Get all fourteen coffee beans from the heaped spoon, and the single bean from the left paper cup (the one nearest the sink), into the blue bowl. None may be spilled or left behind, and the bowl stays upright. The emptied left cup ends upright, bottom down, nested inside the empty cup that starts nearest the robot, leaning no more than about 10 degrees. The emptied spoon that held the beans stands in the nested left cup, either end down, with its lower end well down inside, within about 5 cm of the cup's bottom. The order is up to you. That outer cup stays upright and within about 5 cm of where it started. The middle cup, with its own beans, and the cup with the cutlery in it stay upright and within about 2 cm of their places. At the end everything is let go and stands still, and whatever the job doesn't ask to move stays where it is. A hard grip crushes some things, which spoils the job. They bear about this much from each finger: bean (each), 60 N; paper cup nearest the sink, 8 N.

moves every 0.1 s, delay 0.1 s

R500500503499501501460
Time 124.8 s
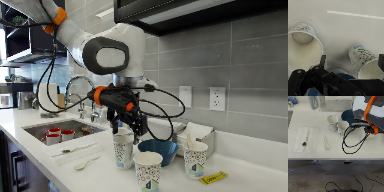C505 R480549383492597523419481555083e401442294

R499500507498503502460
R498500516496507504463
R497499525493511507473
R495498536490515510483
R495498543488517512492
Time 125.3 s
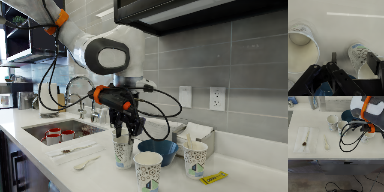C505 R478549387490598519425480562043e404443298

R496498548487519513500
R497499549486520514500
R498500551486521515500
R498500552486521515500
R497499552486521515500
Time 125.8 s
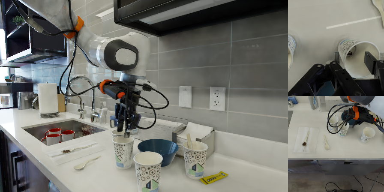C505 R475549403479597509445481581044e413445313

R497499552486521515500
R496498552486521515500
R496498552486521515500
R498498539489515511500
R499498536490514510500
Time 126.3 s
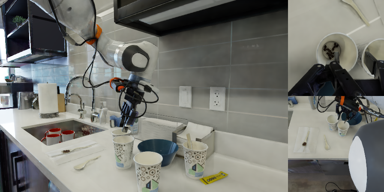C505 R473549419465593501470487594044e423451328

R498497532491513509500
R497496531491513509500
R498496524493509507500
R498496522494508506500
R497497519495507506500
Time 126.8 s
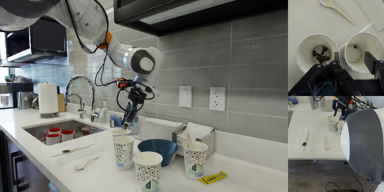C505 R473549428458591499483493598044e429458337

R496496518495507506500
R496496516495506506500
R496496515495506505500
R497496512496505504500
R497496512496504504500
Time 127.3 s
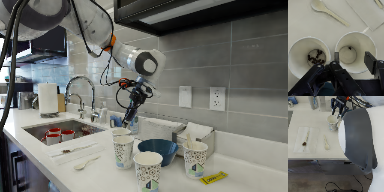C505 R472549432454589498490497599044e431462342

R496496512496504505500
R496496510497504504500
R497497508497503503500
R497497505498502503500
R497497504498502503500
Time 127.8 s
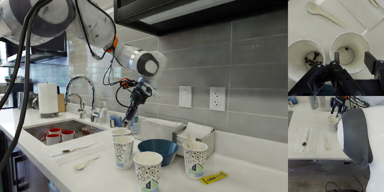C505 R472549435452588498493499600044e433464344

R497496503498501502500
R497496502
R498497502
R498498502
hold
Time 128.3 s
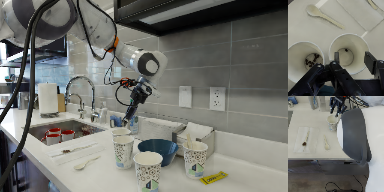C505 R472548435450587497494500600044e433465345

hold
hold
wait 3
R496504499
R491508499
R487516499
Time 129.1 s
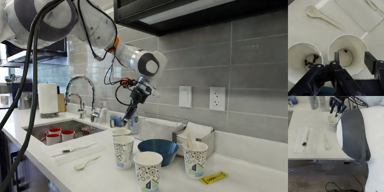C505 R471548436450587496494501600044e433466345

R484524499
R488528499
R493529499
R497524499502501499508
R499520499502501499508
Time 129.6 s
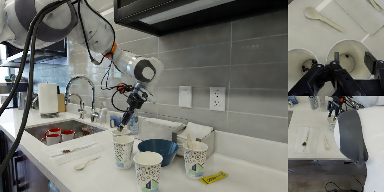C505 R467556436449586495494502600045e433466346

R500519499503501499506
R500519499503500499500
R500516499503500499500
R500515499503499499500
R500514499503499499500
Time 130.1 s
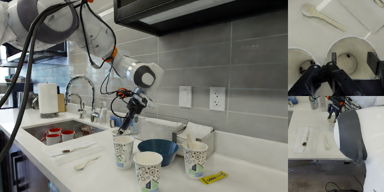C505 R467561436449586495495503600052e433467347

R501514499503499498500
R501514500503499498500
R500514500503499498500
R500515500503499499500
R500515499503498499500
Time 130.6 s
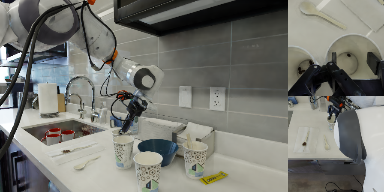C505 R467563436449586496496503600052e433467347

R500515499503498499500
R500514499503499498500
R500514499503499498500
R500514499502499498500
R500514498502499498500
R500513498502499498500
R500513498
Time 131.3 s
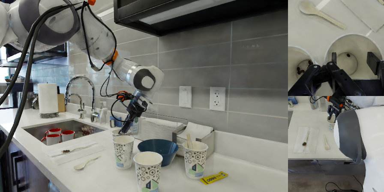C505 R467563436449586496495502600052e433467347

R500512498
R500512498
R500505499
R499498499
R498483500
R497467500
R495451501
R494438500
R495442498
R496451497
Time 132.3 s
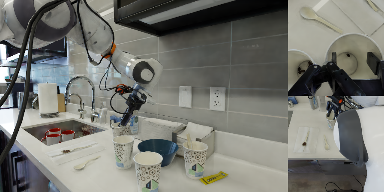C505 R466551438450586498494500600052e432465346

R497469495
R498483495
R499492495
R499494495
R500494495
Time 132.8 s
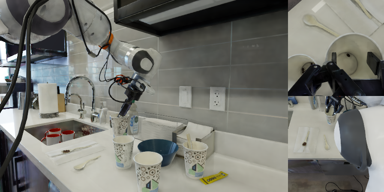C505 R465545438450586498495499600051e431463344

R500494495
R500495496
R501495496
R501496497
R501497497
R501499498
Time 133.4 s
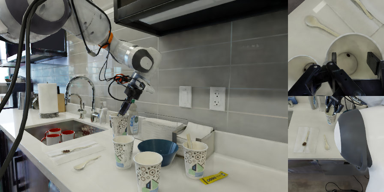C505 R465543437450587497495500600051e430463343

hold
hold
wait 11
R502500501500500499500
R505500501500501497500
R511499501498503492500
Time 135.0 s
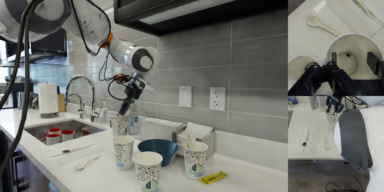C505 R465544436450587496495501600052e430462343

R517498502497505487500
R524496503496507481500
R527494503495508476500
R528493502494509474500
R527493501494509474500
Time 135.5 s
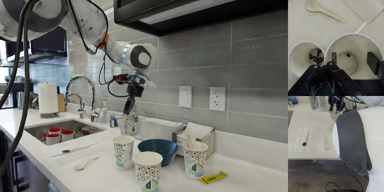C505 R474544436470595493503508600051e428461343

R527495499494509475500
R527497498494509475500
R527501496495510475500
R526503494495509475500
R524505492495509475500
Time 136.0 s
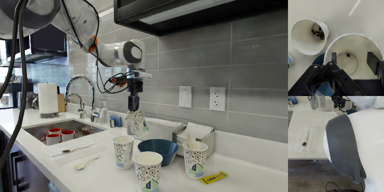C505 R485543435500599485517514597051e423460344

R522506490495509475500
R521506489495509475500
R521506489495508475500
R521506489495508476500
R521507490495508476500
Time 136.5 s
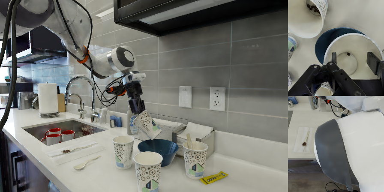C505 R495546431528593475533515593051e419459345

R522508491495508475500
R524510493495508475500
R524513495494508474500
R524514496494507475500
R524514497494507475500
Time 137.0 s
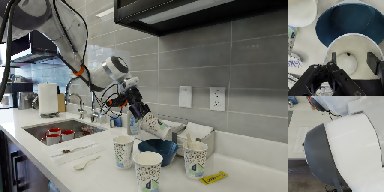C505 R503549426551577463548510587051e416461349

R522512498494506478500
R517508499495505482500
R514504499495505483500
R512500500494504483500
R510498502494504484500
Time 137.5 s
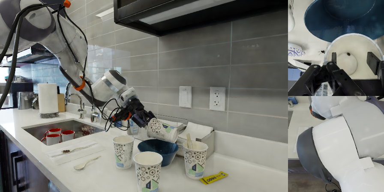C505 R510554423565561454555504583051e414467356

R507498505495503487500
R506498507492502485500
R505497507490502482500
R503496508486501478500
R500497510484500476500
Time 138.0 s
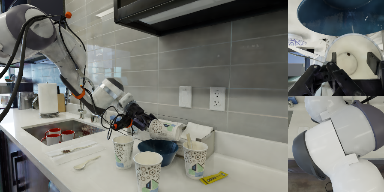C505 R512554421572544447559501581051e411473362

R498497512483500475500
R498497513483500475500
R498496514485500477500
R499495514486499479500
R499494513489499484500
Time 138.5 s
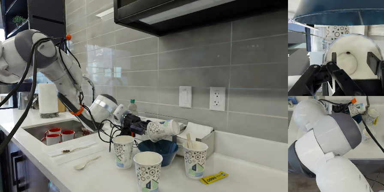C505 R511554422580513442559501581051e406485370

R499494512492499487500
R499494511495500492500
R499493510497500495500
R499493509498500497500
R498494508
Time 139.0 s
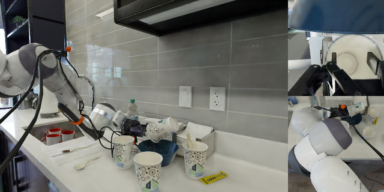C505 R512554423581502441559500581051e404492374

R498495508
R497497507
R498499505
R499500503
hold
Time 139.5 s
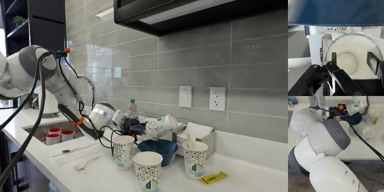C505 R511553425581500442558500581051e404493375

hold
hold
hold
hold
hold
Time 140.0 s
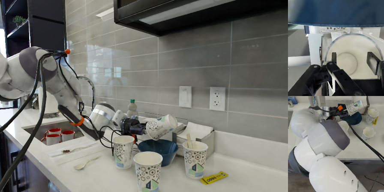C505 R511553425581499441559501581051e404493374

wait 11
R499499497502499503500
R498498496502499504500
R496495492504498510500
R494494488505496516500
R491491484507495522500
R489488479508494526500
R486487476509493529500
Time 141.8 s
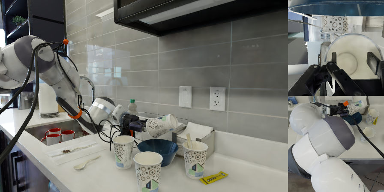C505 R510549423581514443557505582051e404482368

R485489474509492530500
R484491473510492531500
R484492473510492531500
R484493473510492530500
R484492473510492529500
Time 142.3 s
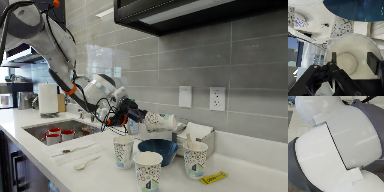C505 R506543416573547451548515587051e407462351

R484493473509492529500
R484494473509492529500
R485495474509492528500
R486495474510493528500
R486495474510493527500
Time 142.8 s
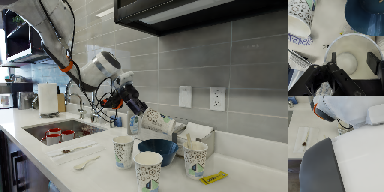C505 R502539407554575462535521591052e411451333

R487494475510493526500
R487494475510493526500
R488494476509493526500
R489494475509493526500
R490493473509494525500
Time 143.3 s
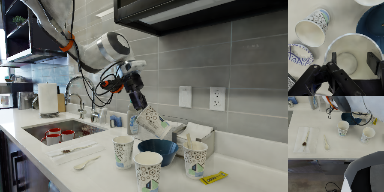C505 R497535400528593475521519596052e412446319

R490492469508495526500
R489490467507495526500
R490489466507495526500
R491487467507495526500
R493485468507495526500
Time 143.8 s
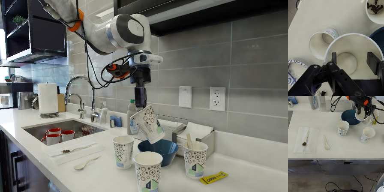C505 R493531389496599487508514599052e414444311

R494484469507496526500
R500490469506496525500
R506496470506496524500
R510502479503497517500
R516509484501498513500
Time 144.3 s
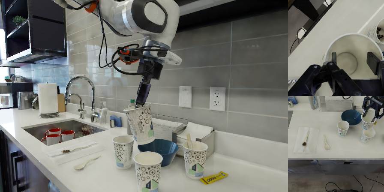C505 R489526377466594497498502600052e417445310

R517512489499499510500
R517513491498499509500
R518513491498500508500
R518511491498500507500
R516508492497501505500
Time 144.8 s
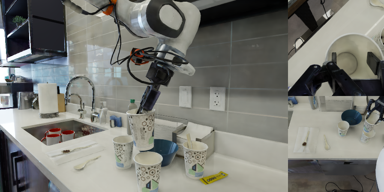C505 R492529373455589499494498600052e420447315

R515507493497501504500
R515507493497501503500
R515508493497501504500
R514508493497501503500
R513507494497502502500
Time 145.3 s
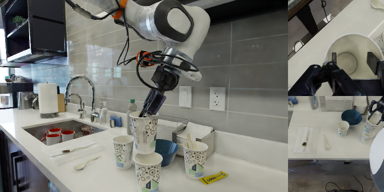C505 R493530372451587499493497600052e423448319

R512506495497502501500
R510504496496502501500
R509503496496502501500
R509503497496502500500
R510503497497502500500
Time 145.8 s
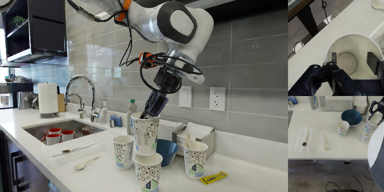C505 R494531371450587498492497600052e424449321

R509503497497502500500
R506503498498502500500
R503502499
hold
hold
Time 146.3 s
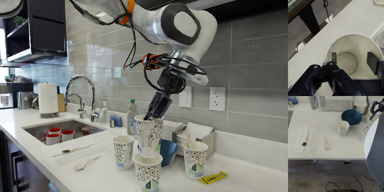C505 R497532370450587497494500600052e426450323

R498498500
R498498500
R498498500
R498499500
R498499500
R498499500
R498499500
R498499500
R498499500
R498499500
R498500500
R498501500
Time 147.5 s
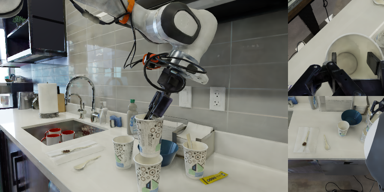C505 R497531371450587497495500600052e426450322

R498501500
R498502500
R498501500
hold
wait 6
R501509500
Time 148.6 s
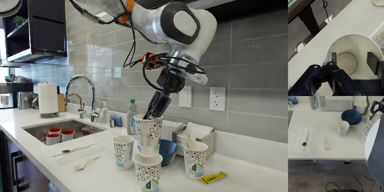C505 R496532370450586498495500600052e425450322

R501517500
R501532500
R503543501
R503539501
R505539501
R507536501
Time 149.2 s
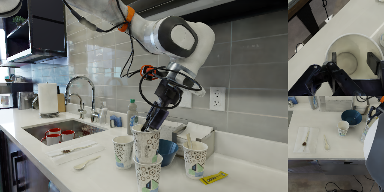C505 R494542370449586497496501600052e425450323

R508532501502498498500
R508530500501498498500
R508526500
R508523501
R509521501
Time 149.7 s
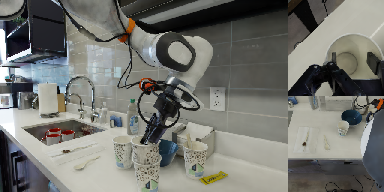C505 R494551370450586497496501600052e426451325

R509519501
R510518500
R510517500
R510517500
R510516500
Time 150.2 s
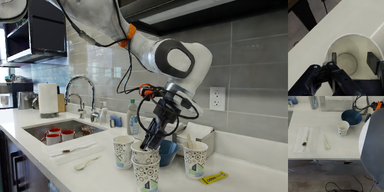C505 R494555370450587497496501600052e426451326

R510514500
R510511500
R510509500
R510508500
R509507499
